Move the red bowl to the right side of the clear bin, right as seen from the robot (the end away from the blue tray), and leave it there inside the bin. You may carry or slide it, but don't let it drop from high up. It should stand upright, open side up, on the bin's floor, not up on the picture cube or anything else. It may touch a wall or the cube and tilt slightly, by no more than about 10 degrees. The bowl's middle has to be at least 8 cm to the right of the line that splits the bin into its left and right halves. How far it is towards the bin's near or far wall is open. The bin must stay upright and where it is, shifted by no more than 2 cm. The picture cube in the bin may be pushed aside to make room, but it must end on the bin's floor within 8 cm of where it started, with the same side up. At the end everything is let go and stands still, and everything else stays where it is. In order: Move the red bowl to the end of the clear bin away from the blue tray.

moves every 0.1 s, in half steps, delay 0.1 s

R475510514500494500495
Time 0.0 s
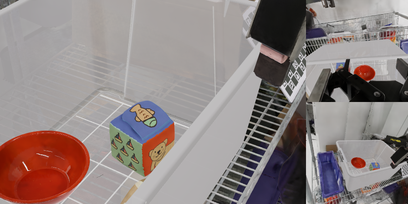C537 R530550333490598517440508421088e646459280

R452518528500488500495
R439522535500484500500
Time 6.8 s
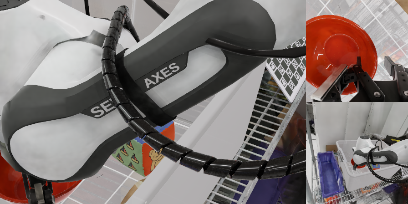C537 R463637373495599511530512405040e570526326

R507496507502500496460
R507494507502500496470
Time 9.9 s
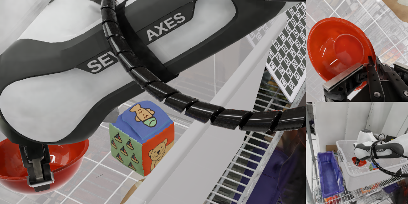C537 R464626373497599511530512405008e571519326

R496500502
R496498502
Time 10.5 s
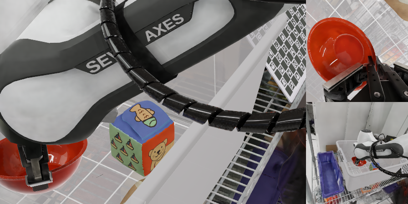C537 R464625374496599511530512405008e571519326

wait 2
R514508525504510500493
R524518552508520503493
R524518552508520503493
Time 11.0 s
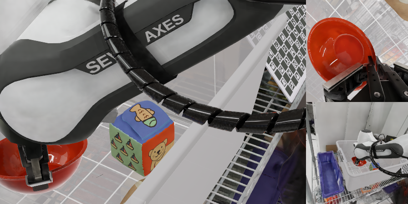C537 R464626375496599512528512405008e571520326

R527520564510524505493
R529520567511526507493
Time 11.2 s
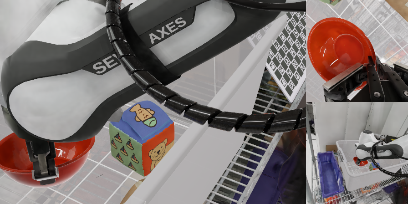C537 R466628380496599513524514404008e572520327

R530518571513528507493
R532516571513530507493
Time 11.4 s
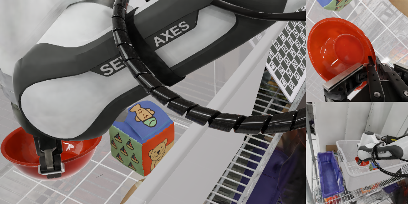C537 R467629385495599516518517403008e572521328

R534512569511528507493
R534510569511528507493
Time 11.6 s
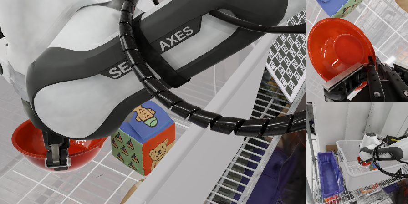C537 R469630389495598518513519403008e572522329

R533508567512526505493
R531506561512524505493
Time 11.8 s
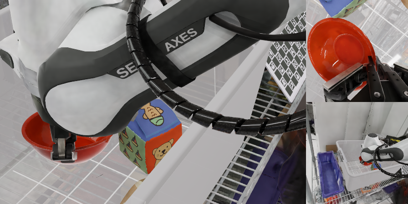C537 R471631395494598521505521402008e573522330

R524506544510520503493
R521506536508514503493
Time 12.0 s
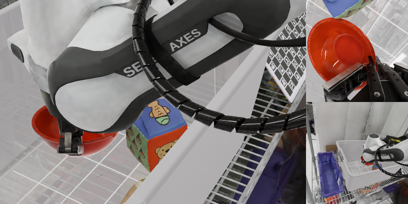C537 R473631399494597523502523403008e573523331

R519508532506510502493
R518508530506508502493
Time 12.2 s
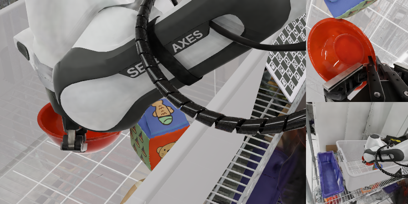C537 R474632401494597524499524403008e573523332

R518508530504508500493
R518506528504506500493
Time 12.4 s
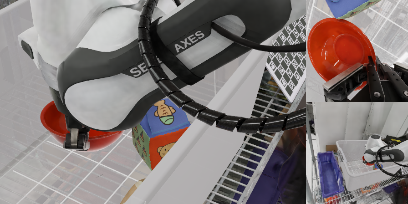C537 R475633403494597524498524403008e574524332

R516506525504506500493
R514506525504504500493
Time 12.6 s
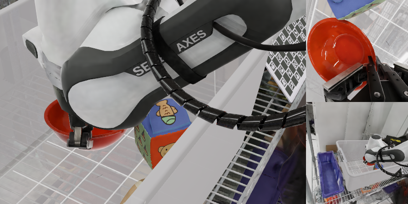C537 R476633404494597524498524403008e574524333

R512506523504504500493
R510506519
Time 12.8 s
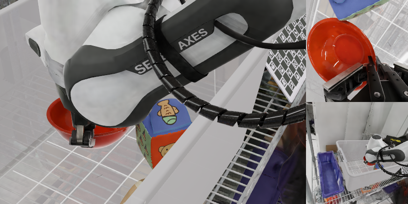C537 R477633405495597524497524403008e574524333

R507506515
R505506512
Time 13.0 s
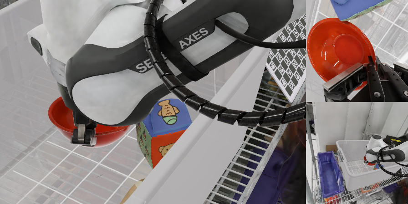C537 R477633405495597524497524403008e574524333

R505504510
R505504510
R505504510
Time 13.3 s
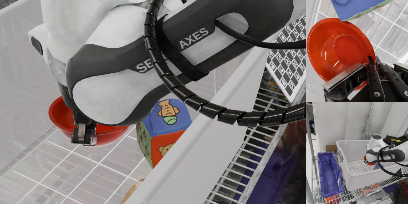C537 R477633406494597524497524403008e574524334

R505504508
R504502504
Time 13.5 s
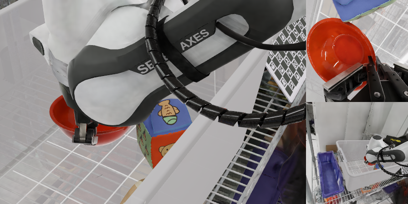C537 R477633407495597525497525403008e574524334

hold
hold
